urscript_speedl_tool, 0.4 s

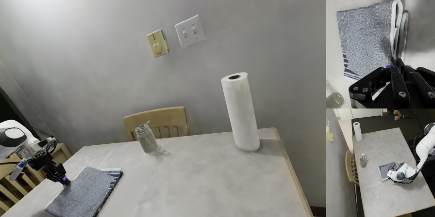R -586 367 540, 36 92 -15, -88 39 27, 9. Camera 439, -12 33 94, 94 35 0

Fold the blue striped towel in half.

speedl(in_tool([0.001, 0.029, 0.040, 0.00, 0.00, -0.01]), a=5)
rq_move(255)
